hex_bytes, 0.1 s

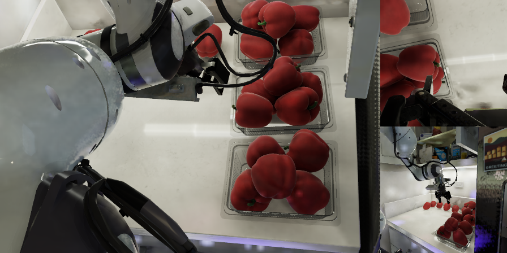R -119 663 557, 16 98 16, -95 10 30, 87. Camera 848, -17 80 57, 98 21 0

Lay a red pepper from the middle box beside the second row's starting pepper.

78E77183082F7D181B000
